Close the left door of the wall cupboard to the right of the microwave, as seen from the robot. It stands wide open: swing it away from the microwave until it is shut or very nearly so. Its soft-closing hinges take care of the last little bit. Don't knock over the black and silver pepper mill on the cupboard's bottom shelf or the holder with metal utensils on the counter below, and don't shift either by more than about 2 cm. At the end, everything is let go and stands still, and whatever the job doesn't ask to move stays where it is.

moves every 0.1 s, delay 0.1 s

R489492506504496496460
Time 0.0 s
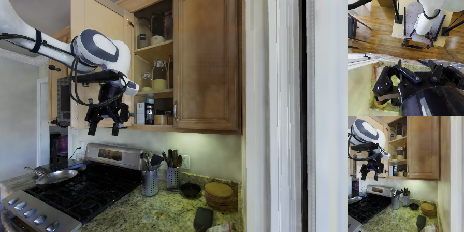C500 R442518354494596472404502529089e376459277

R479484513509492493460
R467474520514487489460
R459468522518484486460
R454467520520483485460
R453469518520483485460
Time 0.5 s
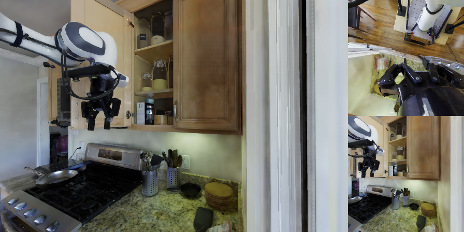C500 R433509362508599485402510516049e373461270

R454472518520483485460
R456473519520483485461
R457474520520483485470
R458474520519483485479
R458473520519483485488
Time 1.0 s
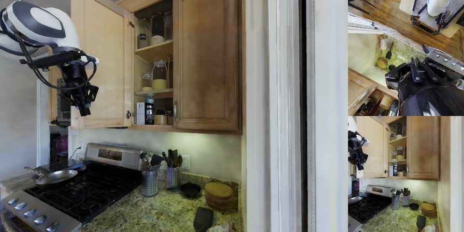C500 R416496372526596512404526499003e367468255

R459473520519482485500
R460472520519482485500
R461472520518482484500
R462471520518482483500
R463471521518483483500
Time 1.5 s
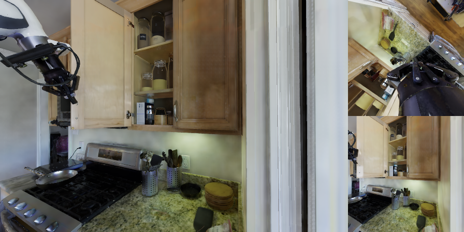C500 R399484381536584540411544487001e366474245

R463471521518483483500
R463470521518483483500
R462470521518482483500
R461470521518482482500
R464472519517484483500
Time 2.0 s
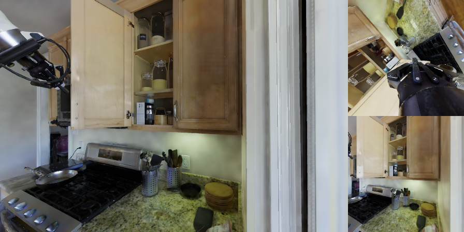C500 R384471391539565565424563482001e366479239

R466474518516485484500
R478484511510490489500
R489492505506494492500
R498498500503497495500
R501499499502498496500
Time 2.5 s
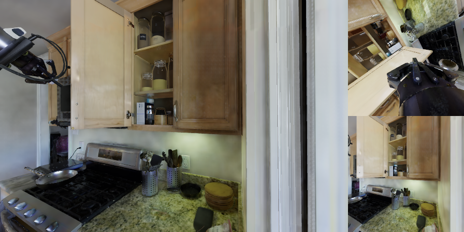C500 R375465396537552577434573482001e366480237

R501500498501498497500
R501500498501498497500
R501500498
R501501498
R501501498
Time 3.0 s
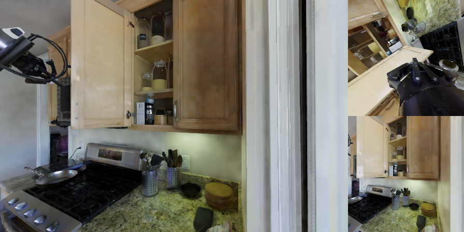C500 R375465396537550578436575482001e366481237

hold
hold
hold
hold
hold
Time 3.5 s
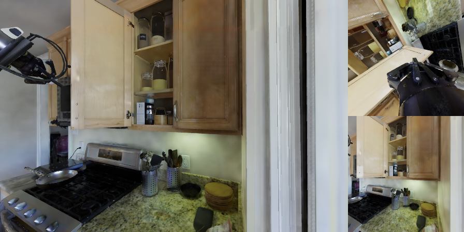C500 R375465395537550578436575482001e366481237

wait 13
R491499512497503496500
R483499524494505492500
R482499525494505492500
R480499531492508491500
R479499534491510491500
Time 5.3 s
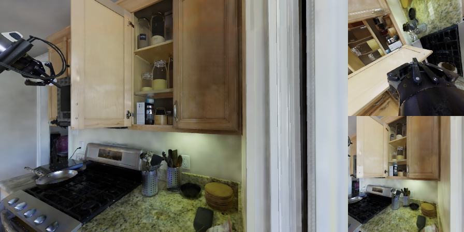C500 R370466401541550576443579478001e363477243

R475498537490512489500
R481497529492510493500
R479497530492510493500
R478497529492511492500
R475497529492511491500
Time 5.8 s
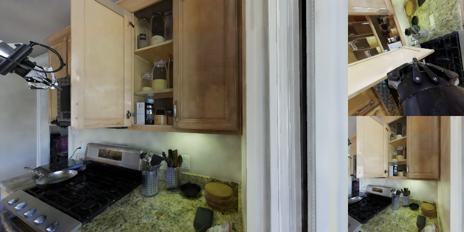C500 R362467412554552566452584474001e356470259

R473498533492511491500
R475498536492510491500
R483498539493509493500
R489498541494509495500
R499498540495508498500
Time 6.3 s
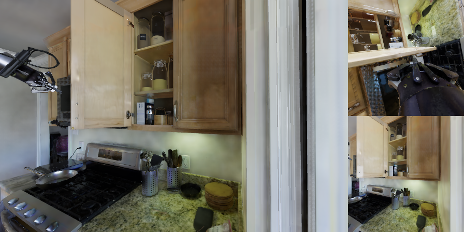C500 R353468424567549556463587469001e352465278

R506498537496507499500
R517498535498505501500
R524498533499504502500
R528499524499504502500
R528499517500503502500
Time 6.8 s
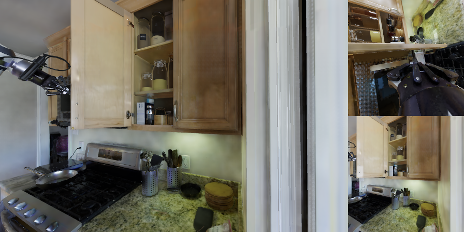C500 R359468438570549552464587467001e355462293

R525499505500503502500
R523498496
R521498487
R519501480
R521503473
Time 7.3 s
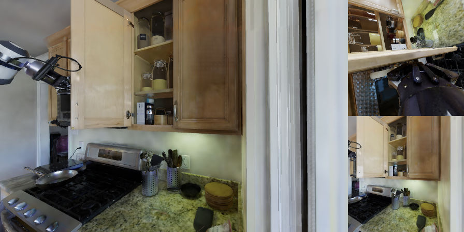C500 R368467440570551551461586467001e358461293

R524503468
R532503463
R538503460
R541503459
R544504459
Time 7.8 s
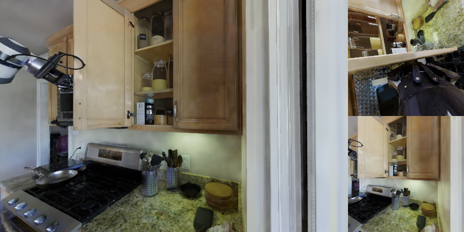C500 R378467432570551551462586467001e357462284

R545504461
R546505462
R535506469
R535506471
R536506474
